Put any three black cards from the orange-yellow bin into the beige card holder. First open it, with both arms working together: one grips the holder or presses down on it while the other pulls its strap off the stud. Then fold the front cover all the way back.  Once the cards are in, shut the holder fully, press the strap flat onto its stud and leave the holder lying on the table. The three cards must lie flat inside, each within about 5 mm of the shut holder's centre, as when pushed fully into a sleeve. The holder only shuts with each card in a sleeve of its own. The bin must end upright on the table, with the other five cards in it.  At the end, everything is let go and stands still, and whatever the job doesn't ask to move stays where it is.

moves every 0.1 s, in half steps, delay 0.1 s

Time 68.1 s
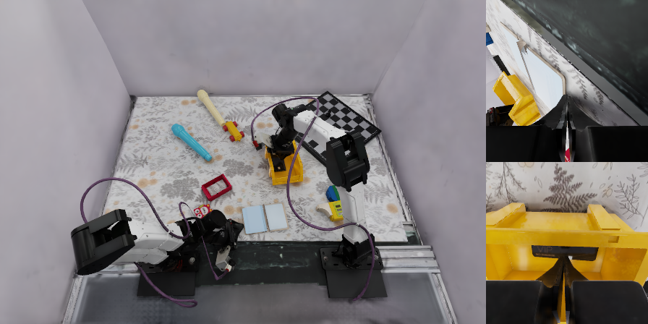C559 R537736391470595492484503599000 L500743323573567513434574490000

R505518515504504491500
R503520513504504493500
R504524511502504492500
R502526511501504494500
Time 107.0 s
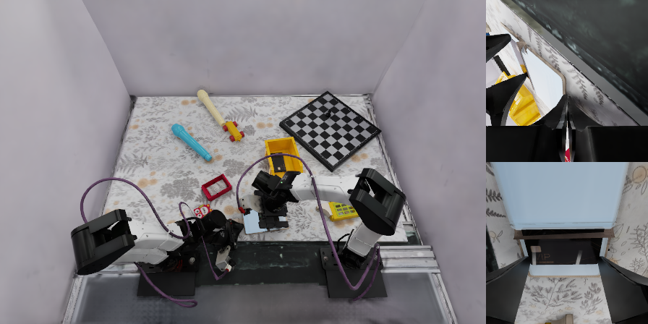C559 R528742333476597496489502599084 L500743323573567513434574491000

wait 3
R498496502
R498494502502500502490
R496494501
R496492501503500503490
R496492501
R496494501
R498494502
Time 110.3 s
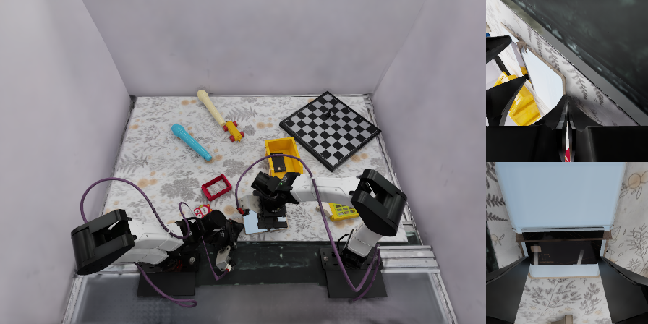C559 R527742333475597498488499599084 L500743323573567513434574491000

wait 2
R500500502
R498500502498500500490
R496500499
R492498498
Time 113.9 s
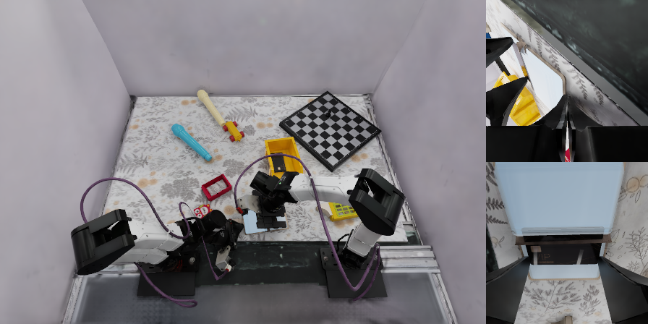C559 R526742333475597497489500599084 L500743323573567513434574491000

R504502499
R504504499
R504504499
R504504499
R506504499
R508502500
R510502500
R513502499
R513502499
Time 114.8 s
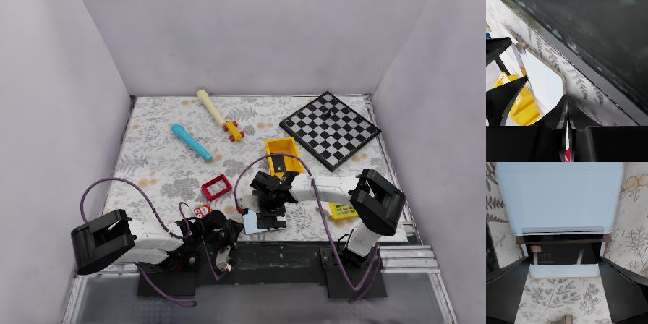C559 R526741333475597497489500599084 L500743323573567513434574491000

R513502499
R510502500
R508502500
R506502499
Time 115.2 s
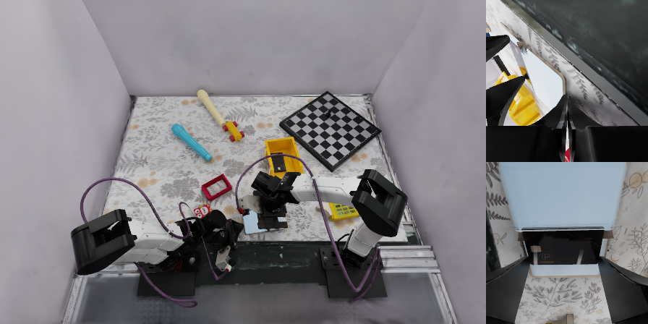C559 R527741332475597497488500599084 L500743323573567513434574491000

R508504500
R506504499
R506502501
R503502503
hold
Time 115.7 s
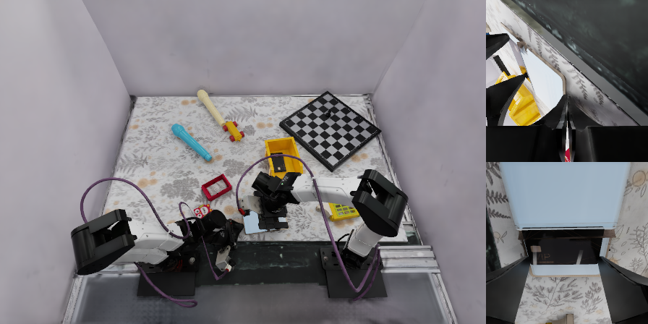C559 R528741332475597497488500599084 L500743323573567513434574491000

hold
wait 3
R498500500498500498490
hold
R498500502499500496490
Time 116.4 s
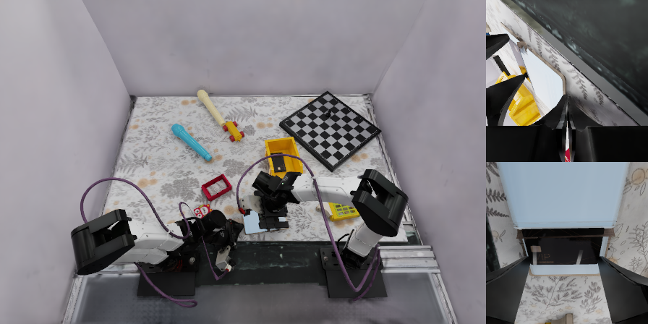C559 R528741332476597496488501599084 L500743323573567513434574491000

R493500503
R491500504
R490500508
R492500506
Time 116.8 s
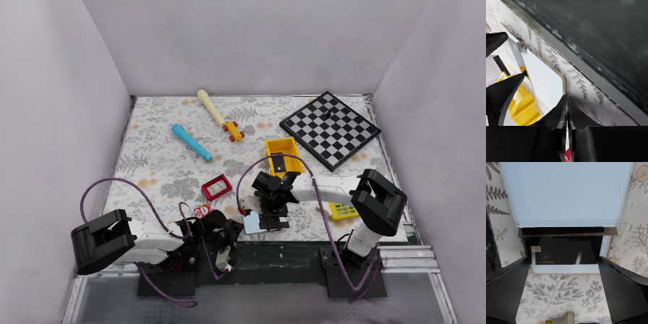C559 R528742332477597496488502599084 L500743323573567513434574491000

R495500505
hold
hold
hold
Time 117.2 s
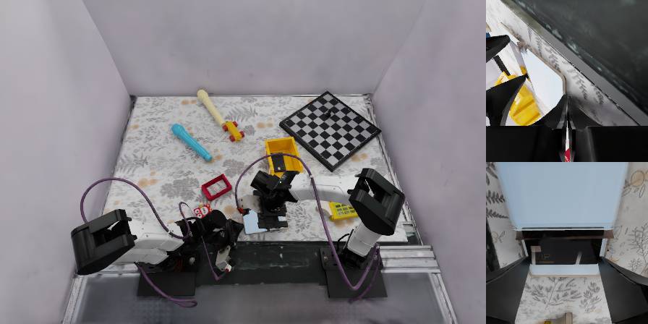C559 R527742333477597496488502599084 L500743323573567513434574491000

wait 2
R500500502
R497500503502500500490
R493500503
R493500503503498503490
R491498502
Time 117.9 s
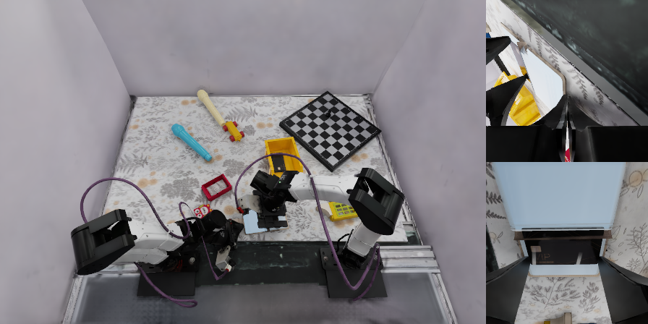C559 R527742333477597496488501599084 L500743323573567513434574491000

R490498500
R490498500
R490498500
R490498500
R490498500
R490498500
R492498500
R494498501
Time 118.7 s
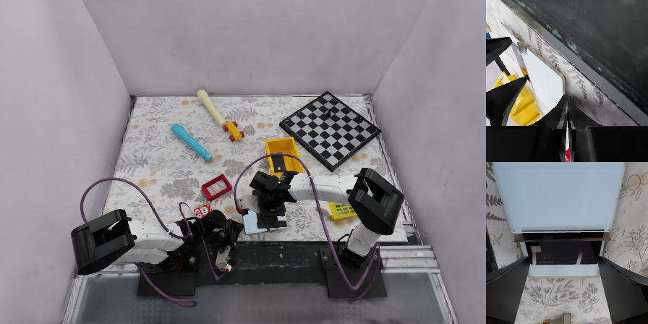C559 R527742333477597497487500599084 L500743323573567513434574491000

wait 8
R500498500
hold
hold
hold
hold
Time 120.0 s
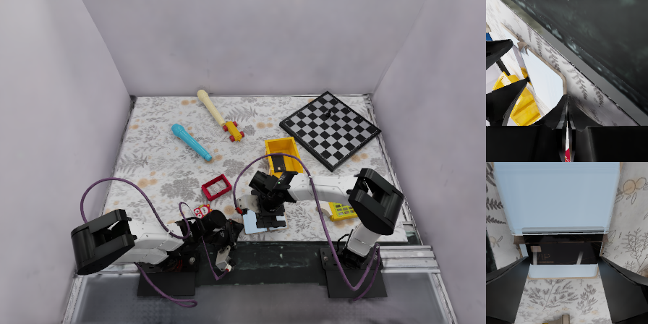C559 R526741333476597498487499599084 L500743323573567513434574491000

hold
R500500498
R499500496
R497500495
R495500493
R497500495
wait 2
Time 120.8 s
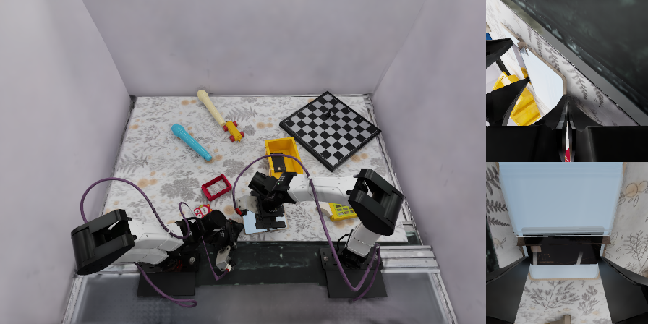C559 R525741333476597497487499599084 L500743323573567513434574491000

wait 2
R496502499
R494502501
R492502500
R492504500
R494506499
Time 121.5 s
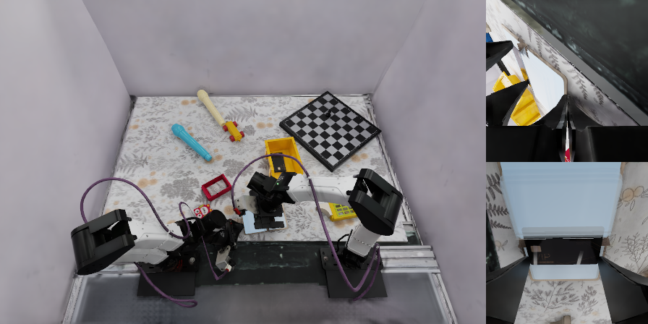C559 R524741333475597498487499599084 L500743323573567513434574491000

R495506497
R498506498
R500506498
R502506500
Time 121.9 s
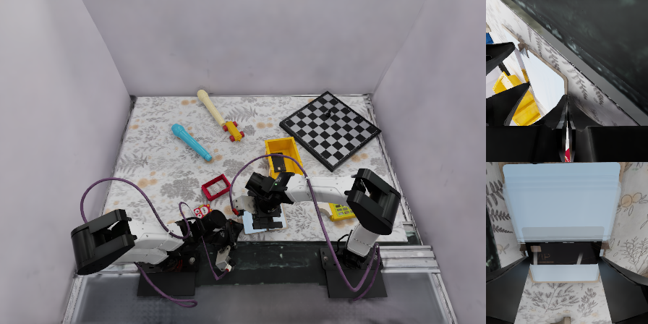C559 R522741332475597498487499599084 L500743323573567513434574491000

R502508500
R502506500
R504506499
R504506499
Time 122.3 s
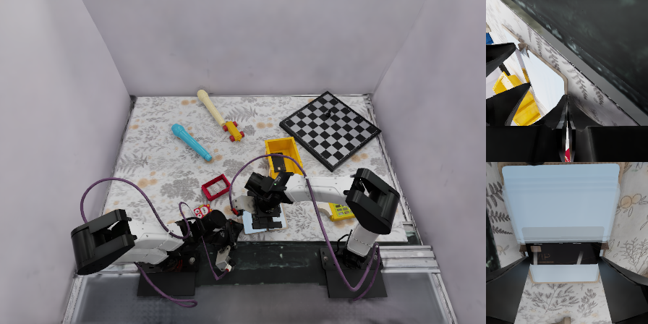C559 R522741332475597498487499599084 L500743323573567513434574491000

R504506499
R504504499
R504504499
R504504499
R504504499
R504504499
R504504499
R498504498
R495506497
R491506496
R486504497
R482502496
R481502494
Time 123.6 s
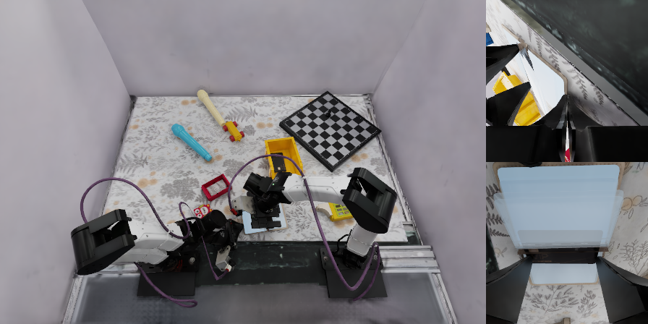C559 R522742333477597498487499599076 L500743323573567513434574491000

R482500496
R482500496
R482500496497500505500
R482500496497500505500
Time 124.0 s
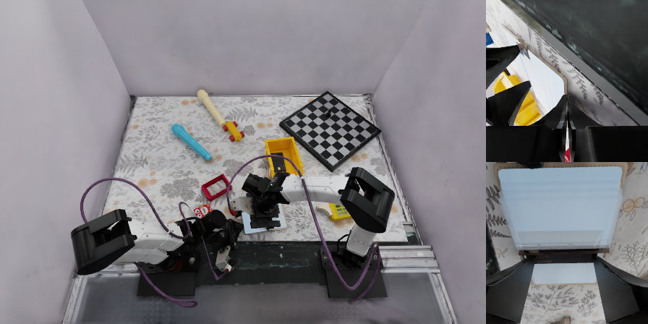C559 R522742332479598498487499599074 L500743323573567513434574491000

R482500496499500506500
R482500496498500508500
R482498496498500508500
R482500496498500508500
R484500496498500508500
R484500496498500508500
R484500496499500506500
R484500496499500506500
R484500496499500506500
R482492498500500510500
R480486499501500513500
R477478501503500515500
R475472502504500517500
R473464502506500520500
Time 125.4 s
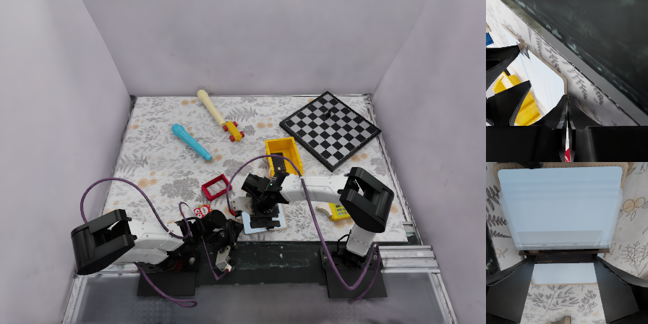C559 R522742332479598498488500599073 L500743323573567513434574491000

R472460504506500520500
R481462504506500518500
R493466505504500511500
R499470504504500509500
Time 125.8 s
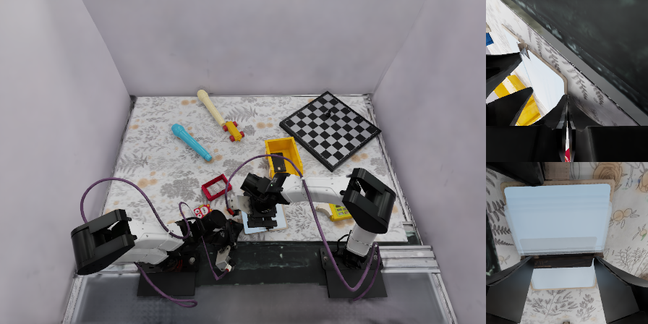C559 R518740333473596499488497599073 L500743323573567513434574491000

R502474500503498507500
R504476501
R504476501
R506480501
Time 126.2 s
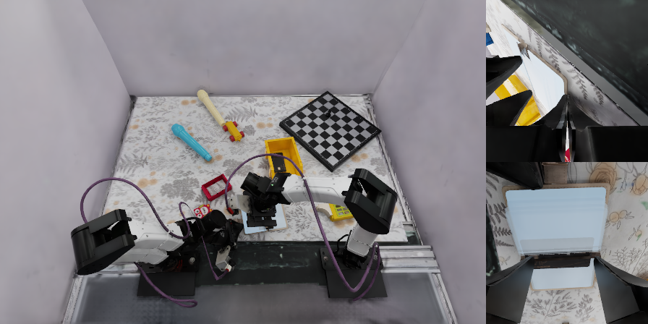C559 R517739333471596500488496599073 L500743323573567513434574491000

R508490500
R513502499
R513508497497500493500
R513506499497500493500
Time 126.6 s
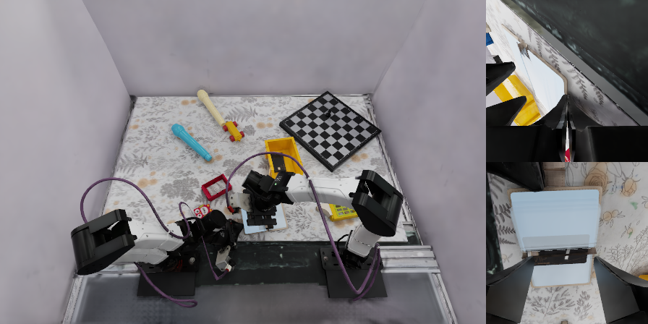C559 R517736333468595501488495599073 L500743323573567513434574491000

R506504499
R504504501
hold
hold
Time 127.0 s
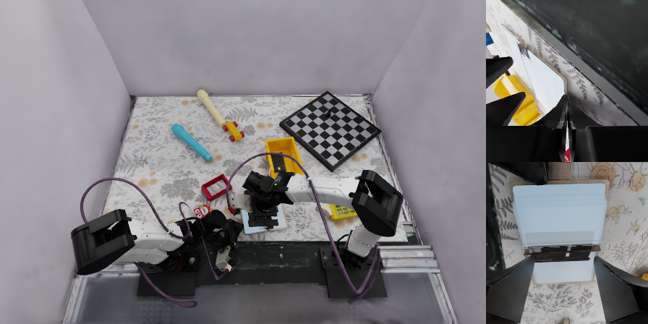C559 R518737332470595500487496599073 L500743323573567513434574491000

R498502502
R498502502
hold
R497502503
R497500503
R497498503
R495496503
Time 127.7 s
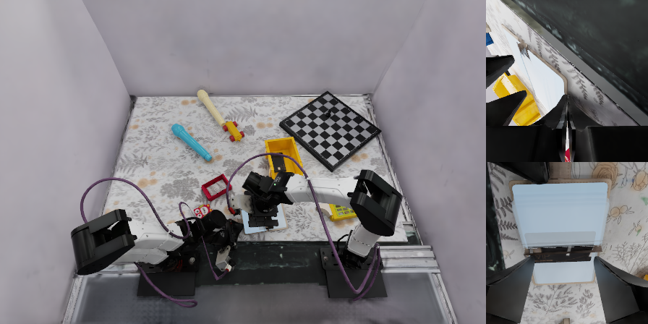C559 R518737332471596499487497599073 L500743323573567513434574491000

R495496503
R496492499506484501505
R495488497508470500505
R497486493511456498505
R498484491513450497500
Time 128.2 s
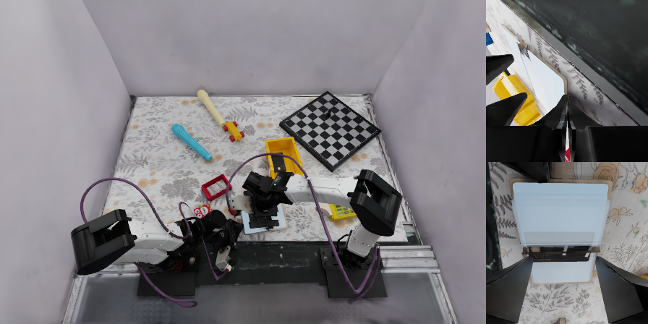C559 R518737332471596499481495598078 L500743323573567513434574491000

R496484489513444497500
R496486489513442497500
R497486493513442499500
R497488493513442499500
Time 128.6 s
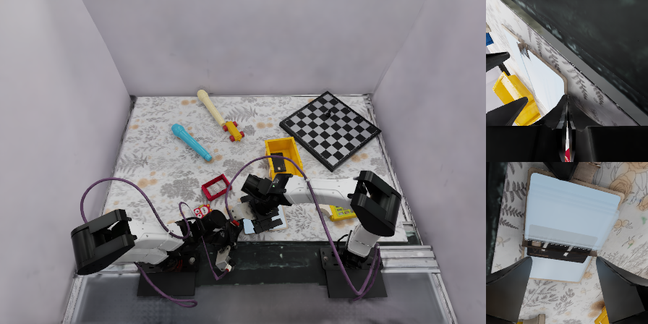C559 R519737332474597497458492590079 L500743323573567513434574491000

R497488493513440499500
R498490491513440499500
R498490491513440497505
R500492492513440497505
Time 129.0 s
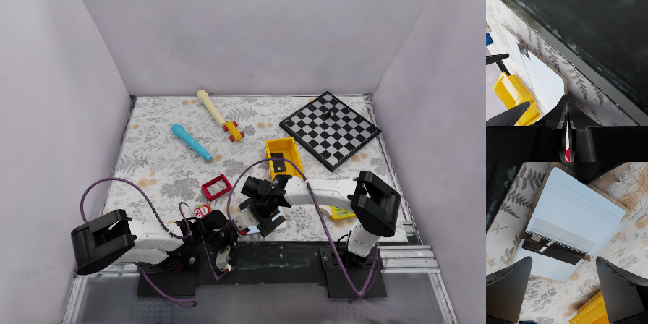C559 R519737332477597495436488576080 L500743323573567513434574491000

R502492492513440497500
R502494492515440497500
R504494493515440497500
R506496491515440495500
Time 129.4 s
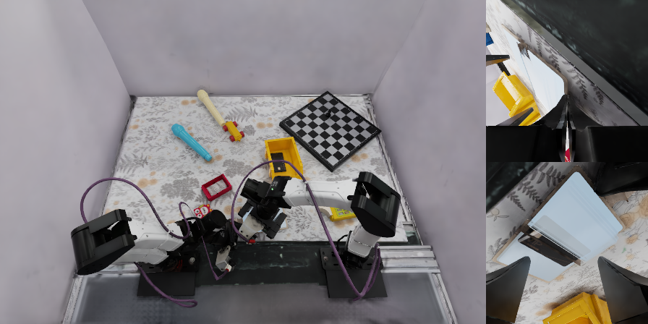C559 R518737331479598494418486555084 L500743323573567513434574491000

R512498491514440493500
R514500491514440493500
R517502489514440493500
R519504488514440493500
